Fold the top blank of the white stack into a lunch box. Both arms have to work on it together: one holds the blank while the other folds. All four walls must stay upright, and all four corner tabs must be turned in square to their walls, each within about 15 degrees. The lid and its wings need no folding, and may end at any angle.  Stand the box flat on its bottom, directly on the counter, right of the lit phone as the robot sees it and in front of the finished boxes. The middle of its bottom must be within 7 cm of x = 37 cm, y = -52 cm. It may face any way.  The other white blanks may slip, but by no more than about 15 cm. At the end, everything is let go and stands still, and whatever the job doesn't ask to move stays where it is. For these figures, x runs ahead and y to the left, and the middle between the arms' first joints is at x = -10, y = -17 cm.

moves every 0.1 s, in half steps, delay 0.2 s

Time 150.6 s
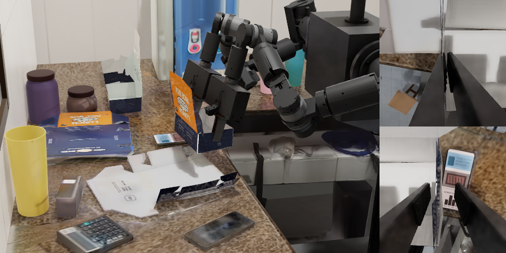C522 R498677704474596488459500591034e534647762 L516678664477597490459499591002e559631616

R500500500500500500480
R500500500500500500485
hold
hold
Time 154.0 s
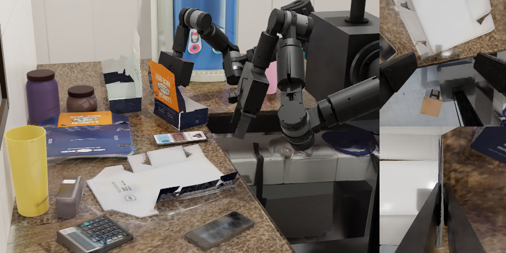C522 R477689769477596486447500585002e536656812 L529661640472596499496500600085e559632593

hold
hold
hold
R500500500500498498532
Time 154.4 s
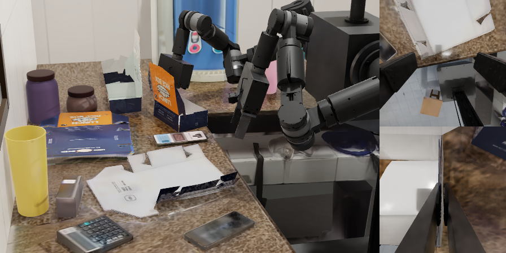C522 R477690770477596486447500585002e537656815 L529661640472596499496500600085e559632593

R500500500500498498532
R502484500500500500511
R506468503
R509456506e490470510
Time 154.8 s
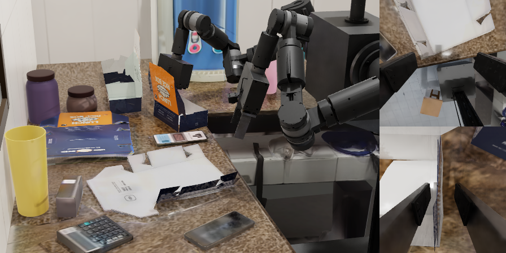C522 R477690770478596486447500585034e536655815 L529661640472596499496500600085e559632593

R511450506e490466510
R512456512500502502540
R516466513500504502540
R517474516500506502527
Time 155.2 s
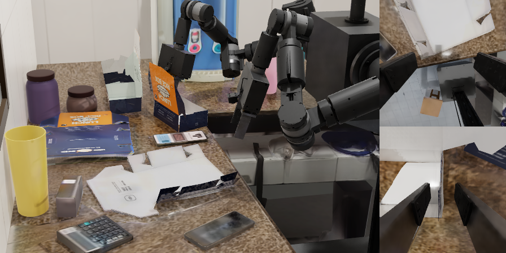C522 R479681771477596486447500585046e535650816 L529661640472596499496500600085e559632593

R517476516497508504512
R516480513498508502500
R512484511500508502500
R505492507
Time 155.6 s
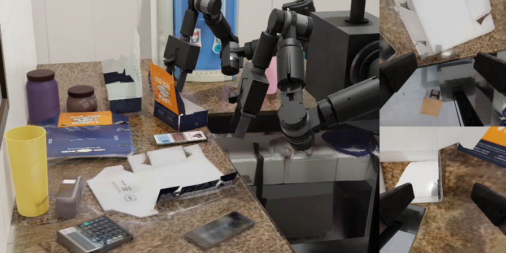C522 R483675774474596486452500588085e535649818 L529661640472596499496500600085e559632593

hold
hold
hold
hold
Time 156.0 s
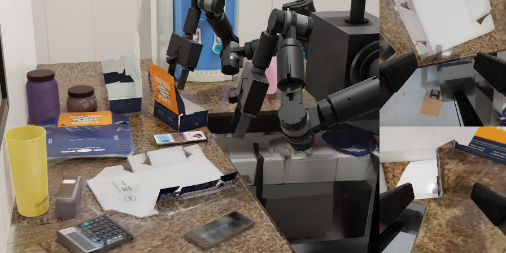C522 R484673775473595487455499589085e536649819 L529661640472596499496500600085e559632593

hold
hold
hold
hold
hold
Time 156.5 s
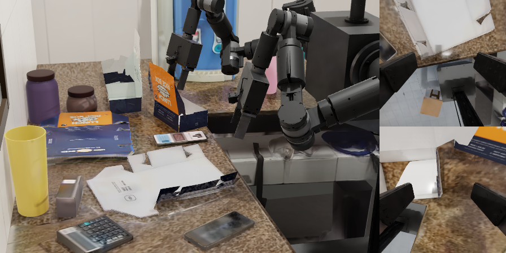C522 R484673775473595487455499589085e536649819 L529661640472596499496500600085e559632593

hold
hold
hold
hold
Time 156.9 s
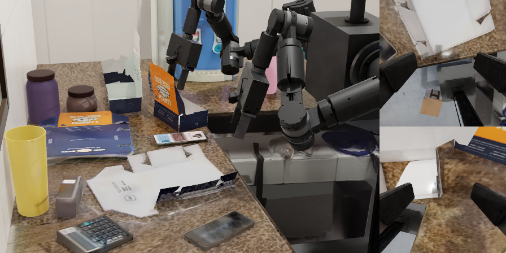C522 R484673775473595487455499589085e536649819 L529661640472596499496500600085e559632593

done
